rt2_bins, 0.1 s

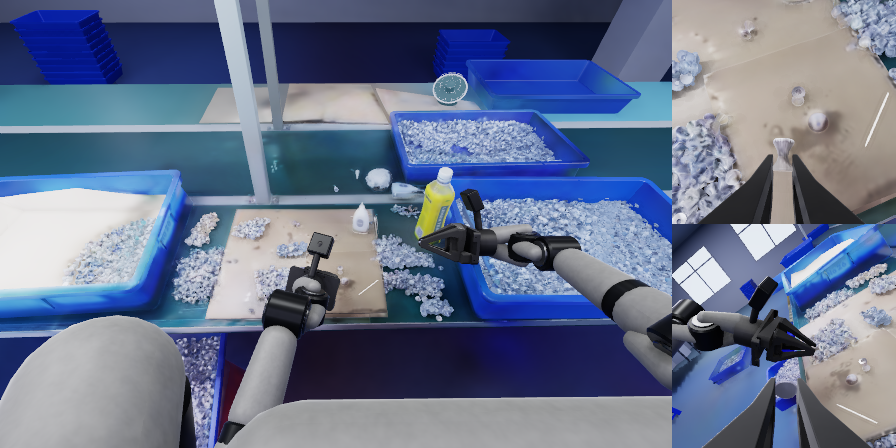R 515 -131 182, 0 100 0, 82 0 -57, 13. L 496 79 81, 70 -24 -67, -34 -94 -1, 11. Base. Camera 65 60 691, 70 -1 -71, -1 -100 1

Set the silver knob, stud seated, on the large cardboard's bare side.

0 128 128 127 125 127 127 255 127 127 128 127 128 124 255 128 128 128
